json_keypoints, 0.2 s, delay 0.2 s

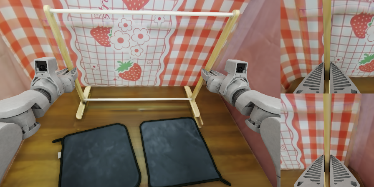R 677 -314 215, 94 1 -34, 1 -100 0, 16. L 666 286 214, 94 2 -34, 2 -100 0, 16. Camera 173 18 609, 67 -5 -74, -2 -100 4
{"right": {"points": [564.7, -315.4, 256.4, 677.2, -295.8, 215.4, 677.7, -331.4, 215.3]}, "left": {"points": [553.6, 283.5, 255.6, 666.6, 267.9, 214.4, 666.0, 303.7, 214.5]}}

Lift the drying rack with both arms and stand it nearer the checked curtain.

{"right": {"points": [564.8, -314.5, 244.7, 677.4, -302.3, 203.7, 677.7, -322.3, 203.7]}, "left": {"points": [554.0, 283.4, 244.2, 666.8, 275.2, 202.7, 666.5, 295.2, 202.8]}}
